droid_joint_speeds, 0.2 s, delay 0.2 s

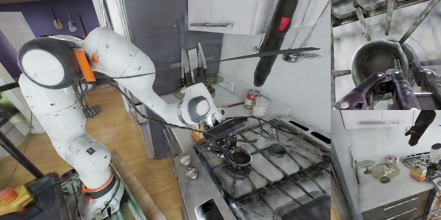R joints 17 3 -49 -135 -49 149 -45, 454 -351 71, 4 -55 -83, -80 48 -36, 21. Camera 50 -480 589, 50 66 -56, 75 -65 -10

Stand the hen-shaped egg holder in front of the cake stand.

[0.09, -0.47, 0.23, 0.03, 0.00, -0.59, 0.11, 0.66]
